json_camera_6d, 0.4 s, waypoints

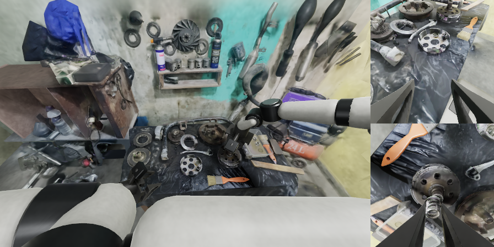R 223 106 643, -4 75 66, -80 -42 43, 23. L -122 225 568, 72 -2 69, 57 57 -58, 55. Base. Camera 634, 0 -71 -70
{"right": {"position": [0.223, 0.106, 0.643], "rotation": [-0.597, 0.518, -0.613, -0.802, -0.418, 0.427], "gripper": 0.023}, "left": {"position": [-0.122, 0.225, 0.568], "rotation": [0.386, -0.818, -0.426, 0.575, 0.575, -0.582], "gripper": 0.055}, "base": [0.000, 0.000, 0.000]}

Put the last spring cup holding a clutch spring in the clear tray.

{"right": {"position": [0.359, 0.099, 0.689], "rotation": [-0.885, 0.306, -0.350, -0.465, -0.620, 0.632], "gripper": 0.017}, "left": {"position": [-0.122, 0.225, 0.568], "rotation": [0.385, -0.818, -0.428, 0.575, 0.575, -0.582], "gripper": 0.055}, "base": [0.000, 0.000, 0.000]}
